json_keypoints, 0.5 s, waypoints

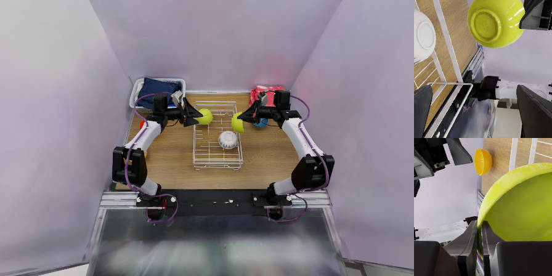R 336 -124 281, 37 86 -34, 5 -39 -92, 4. L 344 81 261, 30 -93 -23, -16 -28 95, 77. Camera -165 49 952, 49 -1 -87, -1 -100 1
{"right": {"points": [291.6, -227.6, 321.9, 335.9, -119.6, 291.6, 337.0, -128.9, 269.6]}, "left": {"points": [308.5, 192.7, 288.0, 336.8, 67.9, 306.8, 351.9, 95.0, 215.2]}}

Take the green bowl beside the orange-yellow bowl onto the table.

{"right": {"points": [302.5, -300.9, 325.9, 356.8, -236.2, 240.0, 358.7, -253.7, 230.4]}, "left": {"points": [365.2, 158.2, 297.0, 399.1, 39.3, 258.8, 423.5, 106.7, 193.5]}}
